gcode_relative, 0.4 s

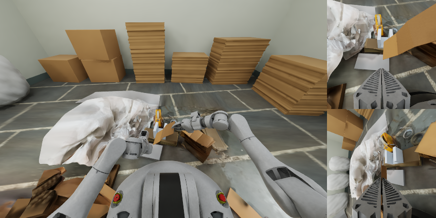R 547 -46 392, 40 66 -64, -12 -65 -75, 1. L 447 137 287, 50 -7 -86, -14 -99 0, 0. Base. Camera 45 25 976, 78 0 -63, 0 -100 0

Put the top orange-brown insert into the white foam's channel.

T1 G91 G1 X1.8 Y6.0 Z-3.0 A-0.1 B0.0 C0.7 S0.0
T2 G91 G1 X-0.8 Y0.5 Z-0.1
